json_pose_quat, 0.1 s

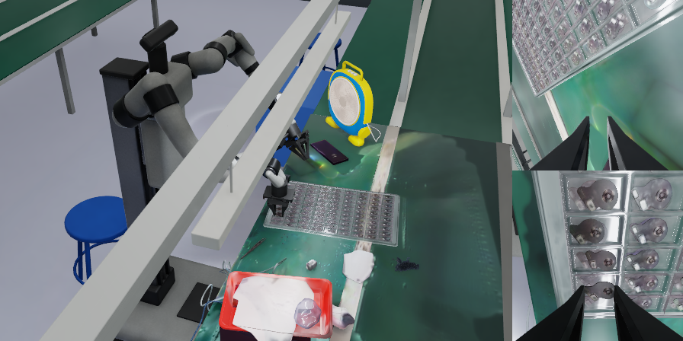R 381 45 31, 1 1 -100, 100 10 1, 26. L 393 346 86, 60 -33 -73, -66 32 -68, 15. Camera 825 -1459 1285, -27 78 -56, 94 33 0
{"right": {"position": [0.381, 0.045, 0.031], "rotation": [0.002, -0.672, -0.740, -0.008], "gripper": 0.026}, "left": {"position": [0.393, 0.346, 0.086], "rotation": [0.182, -0.489, 0.792, -0.317], "gripper": 0.015}}

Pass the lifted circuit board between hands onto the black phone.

{"right": {"position": [0.380, 0.045, 0.043], "rotation": [0.011, -0.670, -0.742, -0.005], "gripper": 0.019}, "left": {"position": [0.382, 0.324, 0.087], "rotation": [0.171, -0.448, 0.812, -0.333], "gripper": 0.016}}
